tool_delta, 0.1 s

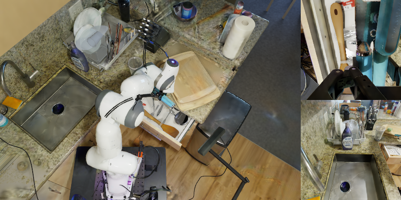R 85 1408 740, -12 99 -9, 69 15 71, 49. Camera 1482, 0 89 45, 100 -1 0

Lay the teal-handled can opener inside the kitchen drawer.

R503427532507495479460
